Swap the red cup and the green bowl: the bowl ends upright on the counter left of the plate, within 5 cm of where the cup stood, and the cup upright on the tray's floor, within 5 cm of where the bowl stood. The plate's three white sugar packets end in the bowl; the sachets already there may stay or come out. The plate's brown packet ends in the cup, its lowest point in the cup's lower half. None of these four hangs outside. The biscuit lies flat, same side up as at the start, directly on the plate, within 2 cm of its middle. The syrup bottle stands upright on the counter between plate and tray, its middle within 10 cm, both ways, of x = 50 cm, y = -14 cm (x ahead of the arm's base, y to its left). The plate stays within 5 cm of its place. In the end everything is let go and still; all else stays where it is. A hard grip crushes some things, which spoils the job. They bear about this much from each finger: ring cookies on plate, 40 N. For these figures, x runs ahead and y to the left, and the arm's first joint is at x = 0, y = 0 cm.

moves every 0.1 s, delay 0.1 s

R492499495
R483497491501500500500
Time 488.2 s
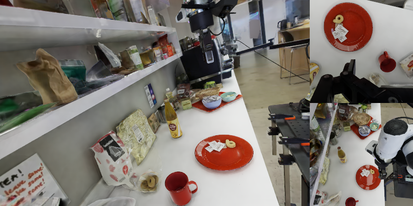C517 R546523387495600494479493402087e668451377

R471503484502500499492
R461509479503501499492
R454527477504501498489
R451541477504502498495
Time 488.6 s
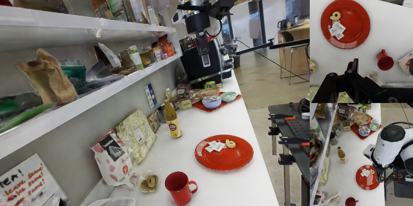C517 R539525382496600495480495402077e661451378

R449555477504502498490
R448563477505502498494
R447566476505502498487
R446566475505502498493
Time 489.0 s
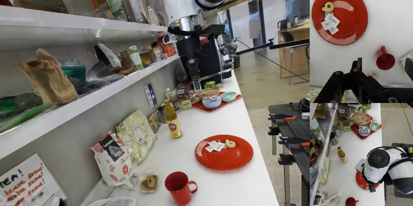C517 R526544375497600500479500402067e645452381

R446566474504502498488
R445566474504502498494
R445566474504502498490
R444567473504502498494
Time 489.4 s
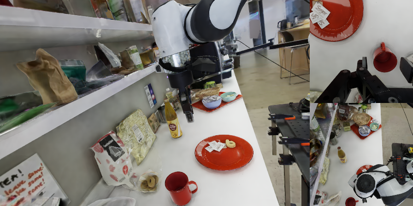C517 R515561369499600504479504402054e628457383

R443568473504502498489
R442568473504502498494
R443568475504502499484
R443568477505503499488
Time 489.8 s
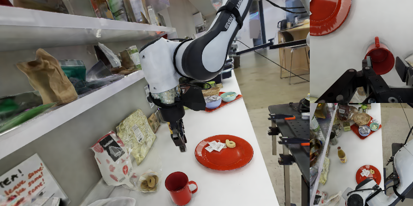C517 R500584360502600508478508403039e606471383

R447561480505503499491
R452554482505502500500
R461540487504502500500
R469529492504502499500
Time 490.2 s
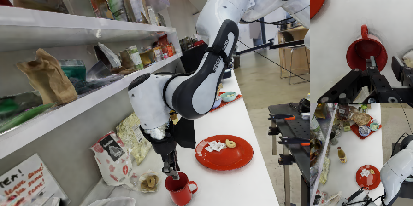C517 R489600354503599510478510403030e593485380

R479515498504502499500
R486505502504502499500
R492500503503502499500
R496498504503501499500
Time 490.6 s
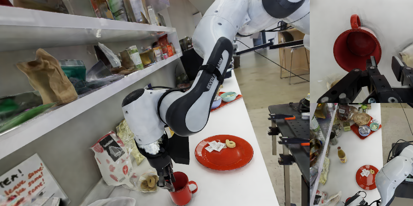C517 R483606352503599511477511403030e587493378

R498498504503501499500
R499499504503501499500
R499500503503501499500
hold
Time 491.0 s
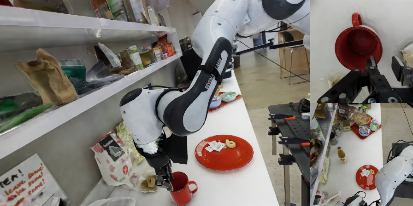C517 R483605352503599512477513404030e587494377

hold
hold
hold
hold
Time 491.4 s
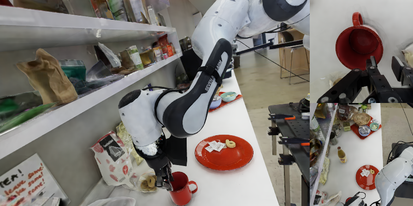C517 R482606353504599514476514404030e587495376

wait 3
R503507499
R505516498
R506525498
R506532499
R503533500
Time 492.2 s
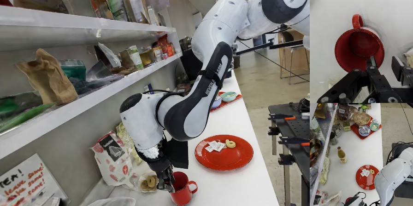C517 R484610353505599514476515404030e586496376

R501532501
R500526501
R499520501
R499512500
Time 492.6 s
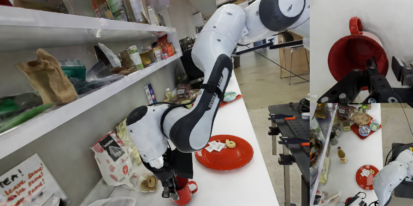C517 R485619353506599514476515404030e584500376

R498506499499500503500
R498502498499500503470
R498501498499500503470
R499501498499500502474
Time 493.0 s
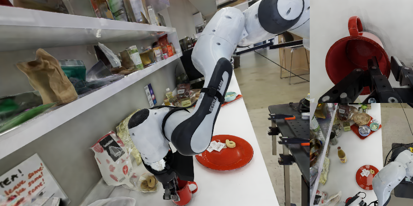C517 R484621354506599514476515404021e584501376

R499500498499500502483
R501501499499500502493
R501501499499499501493
R502501499500499501493
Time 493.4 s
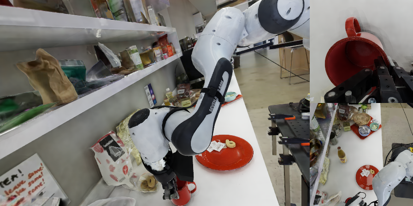C517 R484620353504599514476514404007e584501376

R502501499
R502501500
R502501500
R502501500
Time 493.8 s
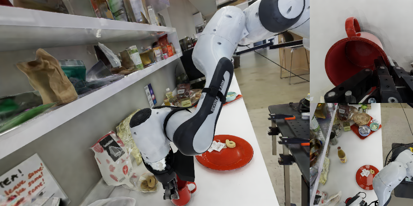C517 R484620353503599514476514404007e584501376

R502501500
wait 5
R502491500
R502481500
R505473504
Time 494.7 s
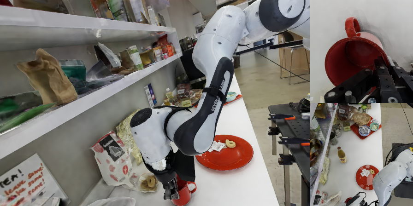C517 R484620353503599514476514404007e584499376

R507466507
R517462519
R527461531
R541464547
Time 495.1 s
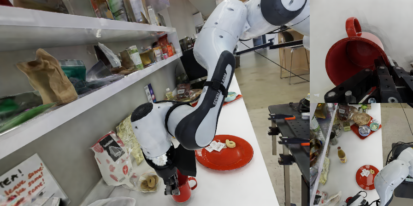C517 R487615356503599515476515404007e588493378

R550467557
R559473564
R564477567
R567480566
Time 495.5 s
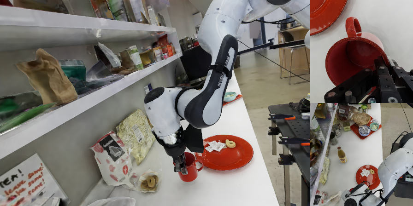C517 R499612371504599515475516405007e595482384

R567481565
R566481564498498501493
R564481563498498502493
R562481563498498502493
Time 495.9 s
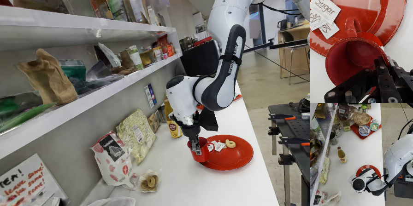C517 R520611392506599515475516405007e606471391

R560481562499498502493
R558481562499498502493
R556481562499497502493
R555482563499497503493
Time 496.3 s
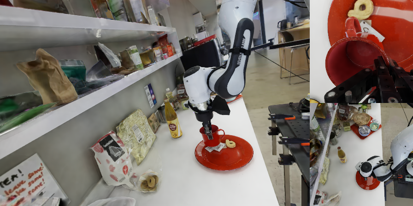C517 R543611414507599514474515405007e619463396

R554482564499497503493
R551484563500497503493
R548485562500497503493
R538490553500497503493
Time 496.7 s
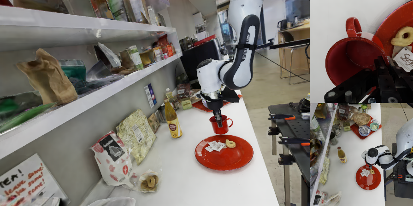C517 R562611433506599513474514404007e627459399

R529495546501497503493
R517504535501497503493
R509511527501496502493
R500516520501496502493
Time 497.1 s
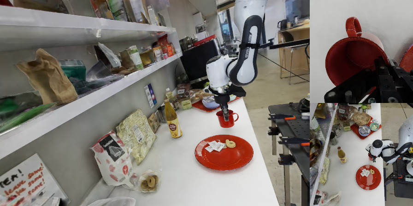C517 R573613443505599512473513405007e630458403

R493520516501496501493
R489518514502496501493
R486514513502497501493
R484507514502498501493
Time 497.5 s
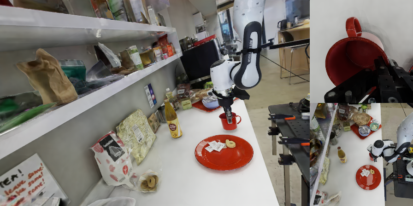C517 R576619443505599511475512404007e628460406

R481501514
R482500513
R483500513
R483500512
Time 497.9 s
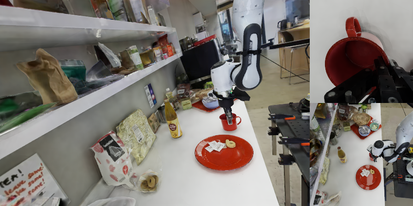C517 R576620444505599512476512404007e626461407

R483500512
R485500511
R489500508
R495500504
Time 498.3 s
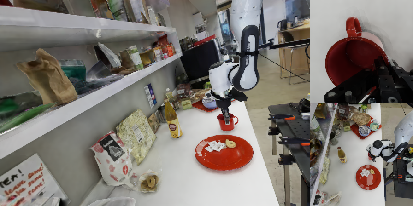C517 R573620446503599513476513404007e625462407

hold
R502499499
R503499499
R503499499
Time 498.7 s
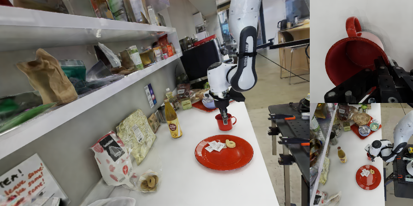C517 R571620447503599514477514404007e624463408

R504499499
R503499499
R503499499
R503499499
R503499499
R503499499
R503499499500501500521
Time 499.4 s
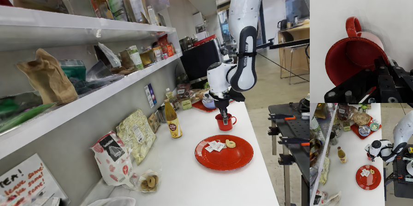C517 R571620447504599514477514404007e624463408

R503499499500501500521
R502499499500500501519
R499497500500500502510
R497487499
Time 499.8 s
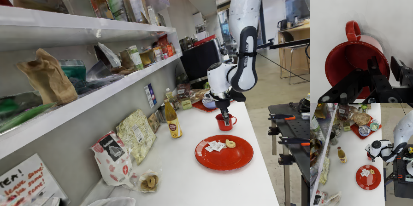C517 R573621446505599513476514404028e625462407

R496477498
R496467497
R498460495
R501463498
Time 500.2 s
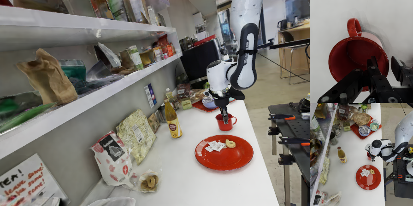C517 R571616447504599514475514404028e627461406

R505470501500499500500
R512478513
R516485523500500500500
R524489540
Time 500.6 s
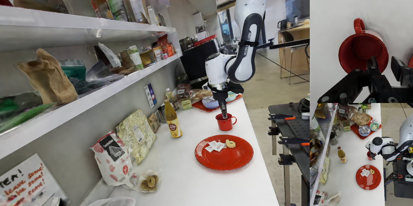C517 R573608449505599515473516405028e634457402

R529491553499501501500
R535491566500502500500
R535491574
R535491578501501500500
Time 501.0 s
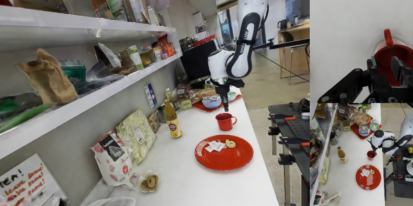C517 R583606463505599515470516406028e637457404

R534493579500501500500
R533496579500502500500
R532499580500502500500
R532501581
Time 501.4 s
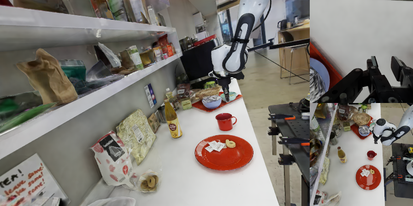C517 R597602488506598516465517408028e640458410

R532502582500501499500
R532504582500501499500
R531505582500501499500
R526511574500501500500
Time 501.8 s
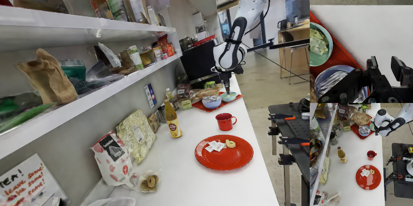C517 R609600510507598517462519410028e640462419

R522516566
R514520552499499500500
R508521540499499500500
R501517527
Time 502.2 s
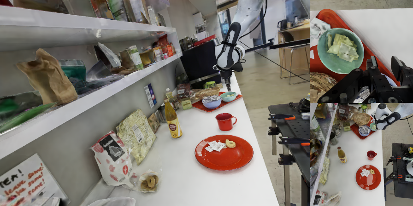C517 R618603526508598518459520411028e640467427

R496512517
R494508511
R495506508
R495505506
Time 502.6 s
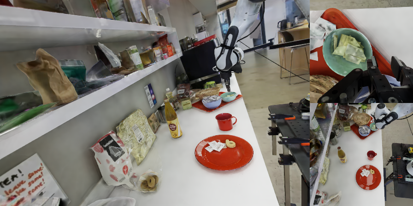C517 R618605529509598518459520411028e638469431

R496505505
R497504503
R499503502
hold
